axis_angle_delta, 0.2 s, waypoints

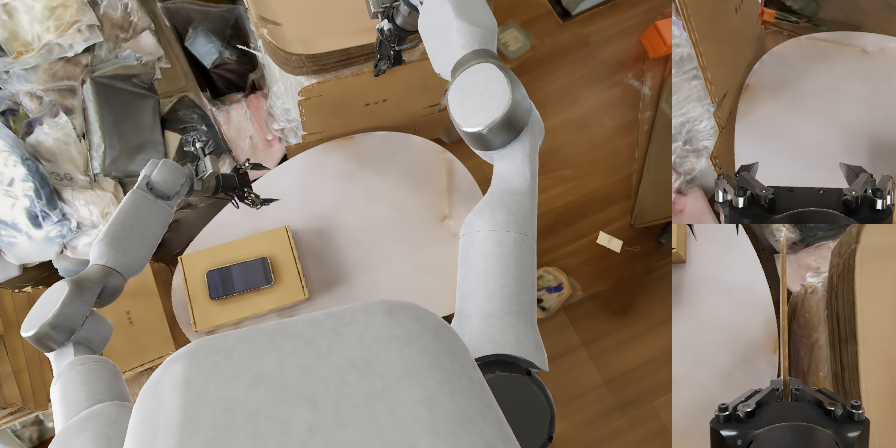R 678 -273 281, 1 24 -97, 100 3 2, 6. L 533 23 96, 7 -74 -67, -99 -10 2, 88. Camera 103 -52 1196, 25 -6 -97, -21 -98 0

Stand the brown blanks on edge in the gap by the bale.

right position: -0.1 -0.4 -0.6; rotation: -0.97 0.20 0.15 0.8; gripper: 0.0
left position: 0.0 0.0 0.0
